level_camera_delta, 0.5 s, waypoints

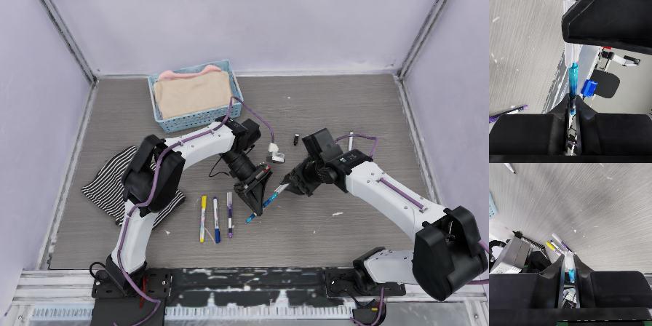R 100 831 401, -33 87 36, 60 49 -64, 14. L 23 836 329, 60 51 -62, 36 -86 -35, 8. Camera 949, -2 87 49, 100 2 0

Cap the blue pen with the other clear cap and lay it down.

R493501494500496500486 L500500500500500500492
